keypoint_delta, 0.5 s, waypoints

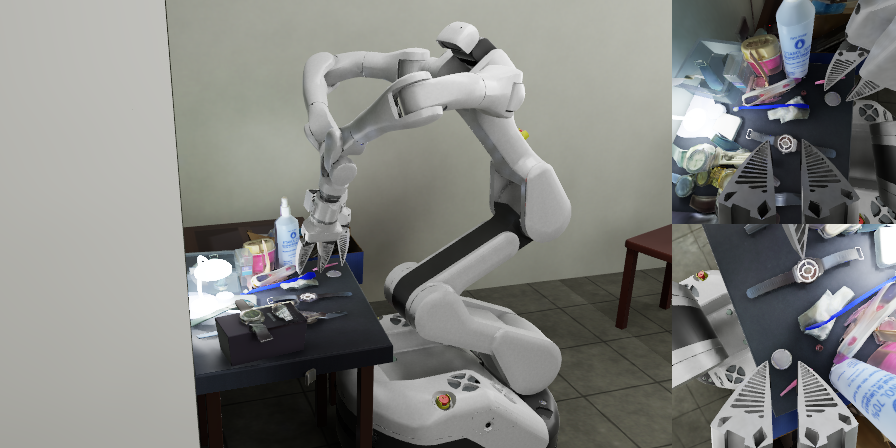R -9 829 1966, 0 100 -1, -99 0 13, 47. L -71 781 1795, -23 94 27, 90 10 43, 52. Camera 877, 0 34 94, 100 0 0

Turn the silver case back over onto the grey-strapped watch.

R502517499505499500497500502 L500500500504501502496500498
